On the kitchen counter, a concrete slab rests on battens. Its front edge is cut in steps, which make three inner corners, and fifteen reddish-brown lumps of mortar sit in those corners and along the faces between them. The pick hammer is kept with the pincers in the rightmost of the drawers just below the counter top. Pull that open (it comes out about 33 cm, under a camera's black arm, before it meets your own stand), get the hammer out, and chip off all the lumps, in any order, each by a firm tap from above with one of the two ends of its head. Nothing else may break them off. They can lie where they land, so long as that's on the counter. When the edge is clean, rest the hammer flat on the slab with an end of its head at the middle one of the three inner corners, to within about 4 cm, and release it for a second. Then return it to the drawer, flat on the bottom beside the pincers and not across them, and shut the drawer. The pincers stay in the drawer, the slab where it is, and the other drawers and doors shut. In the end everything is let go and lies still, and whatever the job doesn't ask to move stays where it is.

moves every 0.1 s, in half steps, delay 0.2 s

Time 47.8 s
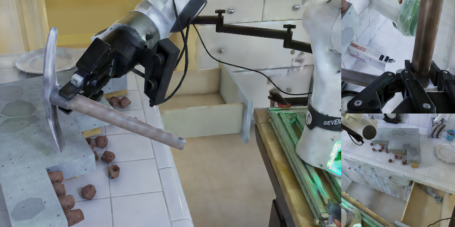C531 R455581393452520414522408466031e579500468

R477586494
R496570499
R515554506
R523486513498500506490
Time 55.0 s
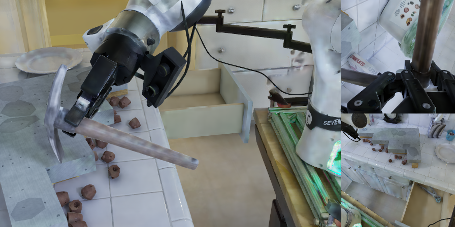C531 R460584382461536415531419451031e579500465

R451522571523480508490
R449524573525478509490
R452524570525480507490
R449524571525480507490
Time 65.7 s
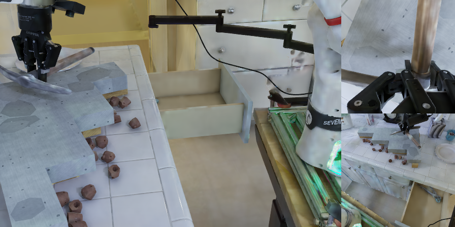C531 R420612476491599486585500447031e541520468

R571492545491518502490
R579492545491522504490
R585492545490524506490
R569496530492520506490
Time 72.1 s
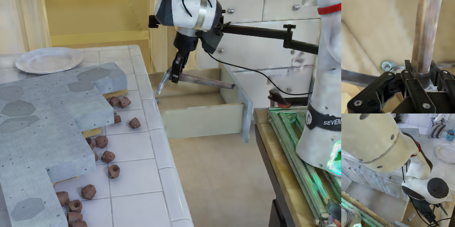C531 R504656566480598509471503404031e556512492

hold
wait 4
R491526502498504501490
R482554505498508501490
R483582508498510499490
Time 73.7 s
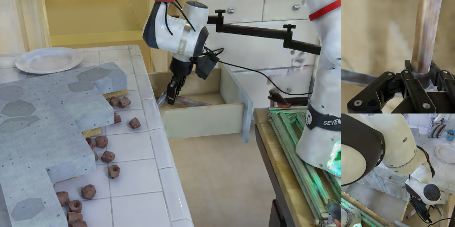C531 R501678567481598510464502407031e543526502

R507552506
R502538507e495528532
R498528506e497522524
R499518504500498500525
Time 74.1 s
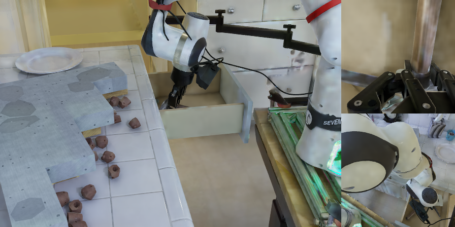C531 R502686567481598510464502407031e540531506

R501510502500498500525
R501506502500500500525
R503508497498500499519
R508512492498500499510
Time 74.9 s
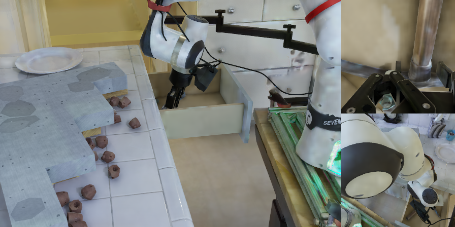C531 R500688569480597511464503407057e540533509

R505508495
R502504499
hold
hold
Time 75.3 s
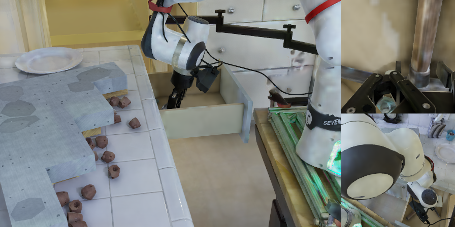C531 R502689568480598510464502407057e540534510

R502470501
R507442498
R516404486
R528374468501500498500
R540354459
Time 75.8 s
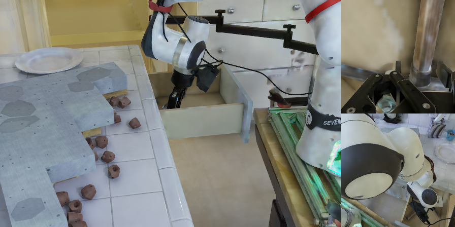C531 R502689568481598510464503407057e541533509

R550348454493500502500
R541388456489502503500
R532428459486502504500
R520464464489502503500
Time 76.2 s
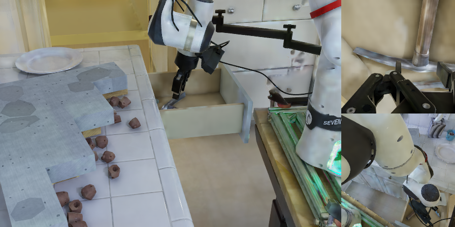C531 R506670569482597515466508406057e548521500

R512486472489502501500
R506494477492502500500
R501494482492502500500
R499492487
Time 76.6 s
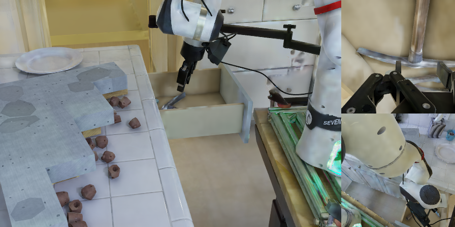C531 R510664566481597512465505406057e554514496

R498490491
R499492496
R501494498
hold
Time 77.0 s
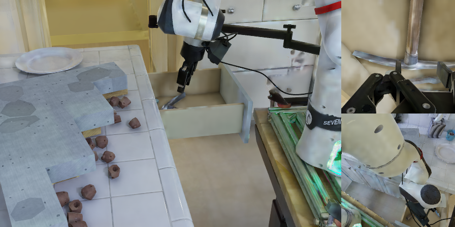C531 R510664564481598510464502407057e554514496

hold
hold
hold
hold
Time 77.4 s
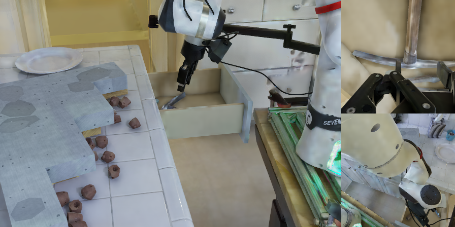C531 R510663564480598509464502407057e556513495

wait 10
R527480491498500499491
R557458481496500501491
R594436468492502500480
R616414456489504501487
R615416451489504501476
R606426449491506502485
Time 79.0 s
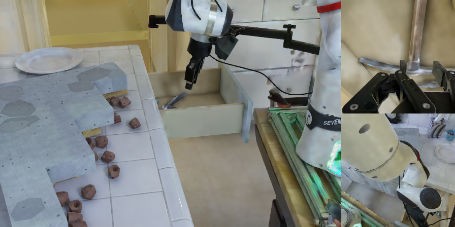C531 R518660564484598509465503407041e561510494

R580444450491506504487
R576460459495506496483
R577470470496508491488
R561476482498508491491
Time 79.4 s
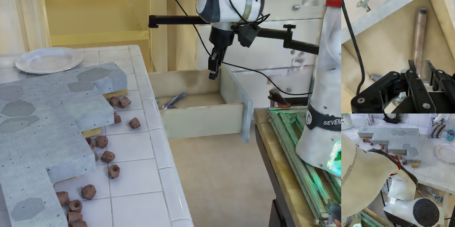C531 R535651560488599506463501407020e579502491

R569480490501510488490
R578484495505510481491
R573486498505510481491
R578498497508510477500
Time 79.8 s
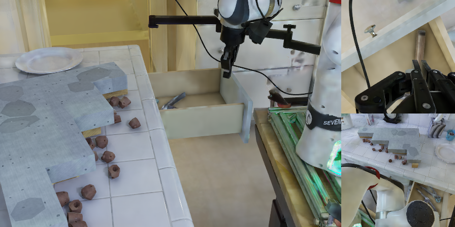C531 R546649558497600506461505408005e590500489

R580510497509512474500
R578518497510512472500
R559542498508510477500
R541566503506508485500
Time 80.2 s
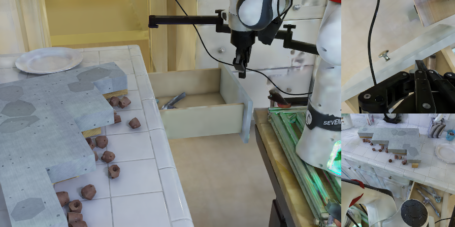C531 R558650557511599511459514410000e593500488

R526568505503504490500
R509572507502502494500
R495572511
R479552515
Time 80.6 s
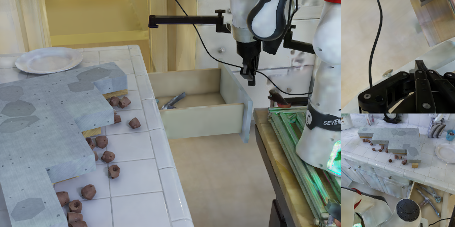C531 R565657556520597513457520412000e588501492

R469536514
R457520513501500502500
R445510510500498506500
R425504502498492516500
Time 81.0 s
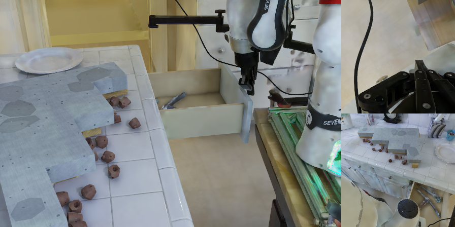C531 R565664555522597512458521412000e580504498

R411504498496486522500
R396504494492478529500
R388504492490472535500
R414504495494478528500
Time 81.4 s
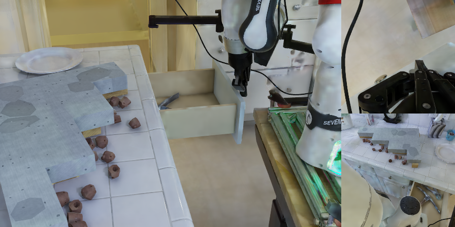C531 R557665554517598511460517410000e578505499

R417502493496476530500
R415502491495474532500
R429502495494478529500
R417502491495476532500
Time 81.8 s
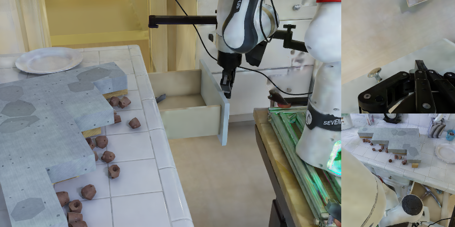C531 R544666552502600507469507405000e577505501

R407504491496474536500
R416504495498478531500
R406506495497478534500
R396508494498478537500
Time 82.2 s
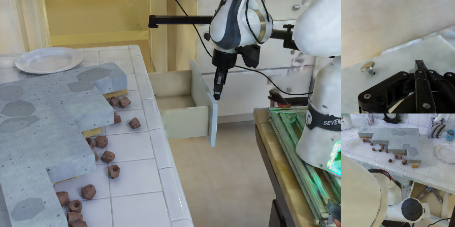C531 R535666549488599502479500402000e581507505

R402508495497482534500
R392518493496486536500
R386526491496488538500
R388530492494490536500
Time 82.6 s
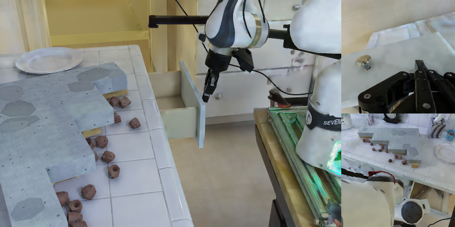C531 R526666547476597500490497401000e586510513

R382534492494492536500
R379536493494494536500
R379536493495494534500
R377536493495496534500
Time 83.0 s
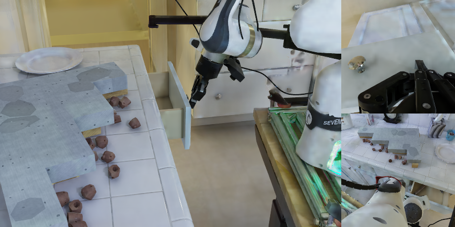C531 R513671544463593495496493400000e590520527

R376536492497496532500
R377534493498496531500
R383530494499498527500
R391526497500498523500
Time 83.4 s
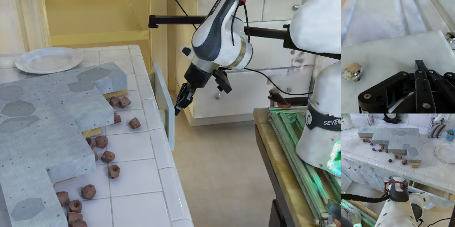C531 R502675542453588491500490400000e591531538

R404518500501500517500
R416510502501500511500
R430504505502502509500
R440500508503502505500
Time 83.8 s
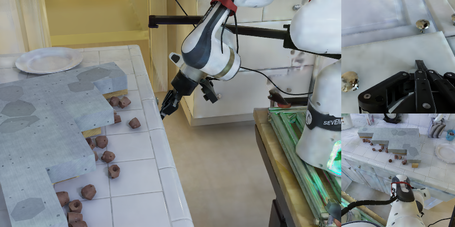C531 R488679539445582488503488401000e588543545

R462500510503504503500e473512501
R482500514503504503500
R493488517503504503514
R504476522503504503510
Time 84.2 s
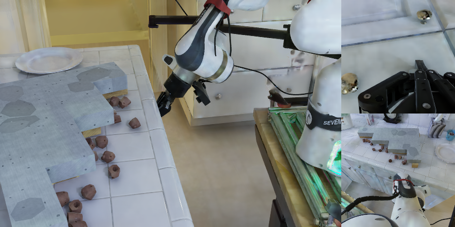C531 R483680539444582488505488401000e585546546

R524456527503504503531
R545434531503504503522
R566418533501502502540
R583414531502500499536
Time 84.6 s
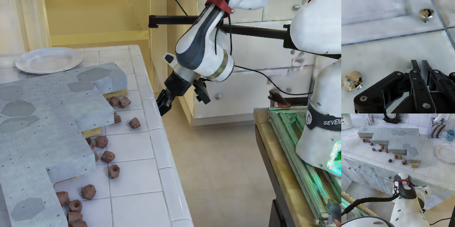C531 R483678540442581489503489401016e587545545

R571436522501498496528
R553460511502498494519
R529478500502498494510
R513486497
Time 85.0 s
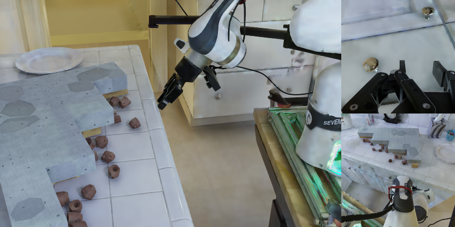C531 R491668545441580490502489401050e599538543

R507488498
R508490502
R507492506
R507492506
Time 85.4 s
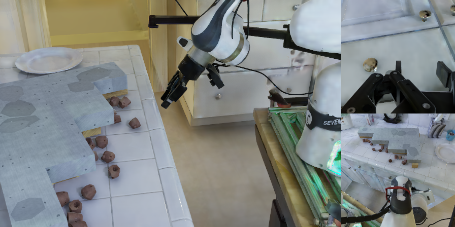C531 R493667544441580489503489401056e600536541

R505494504
R504498501
hold
hold
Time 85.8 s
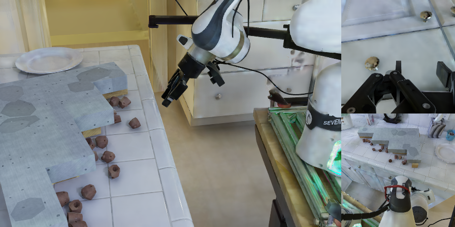C531 R493666545443581490503490401056e600534540

hold
hold
hold
hold
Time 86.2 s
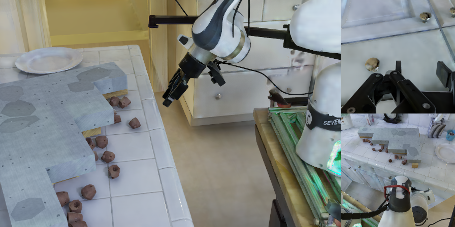C531 R494666545443582490502489401056e600533540

hold
hold
hold
hold
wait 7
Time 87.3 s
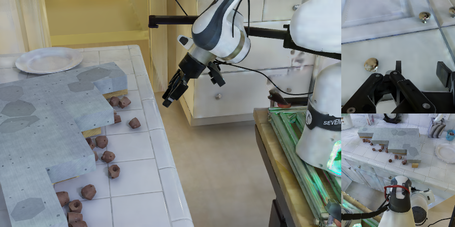C531 R494666545443581489503489401056e600533540

done
